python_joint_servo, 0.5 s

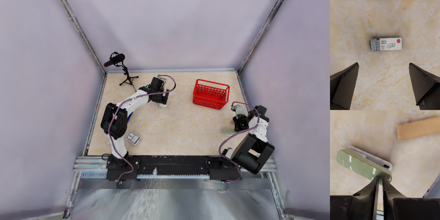R joints -36 71 42 -46 -19 -53, 198 -409 69, 38 13 -92, 34 -94 0, 7. L joints -29 107 82 -29 -5 -9, 405 88 107, 54 -20 -82, -33 -94 2, 87. Camera -159 18 973, 49 3 -87, 0 -100 -3
right.servo_j([-0.620, 1.233, 0.727, -0.808, -0.338, -0.924])
right.gripper.move(0.007)
left.servo_j([-0.515, 1.874, 1.426, -0.509, -0.094, -0.159])
left.gripper.move(0.087)

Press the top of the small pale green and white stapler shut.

right.servo_j([-0.626, 1.217, 0.755, -0.845, -0.342, -0.935])
right.gripper.move(0.008)
left.servo_j([-0.523, 1.998, 1.401, -0.348, -0.123, -0.189])
left.gripper.move(0.088)
